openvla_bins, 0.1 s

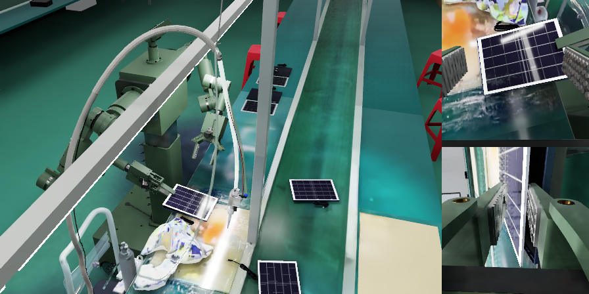R -225 208 1881, 86 50 -3, -38 69 62, 18. L -80 64 1817, -31 95 -2, -87 -28 41, 83. Camera 1277, 0 -83 -56

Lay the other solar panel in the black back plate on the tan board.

127 128 128 128 128 128 61 128 128 128 128 128 128 255
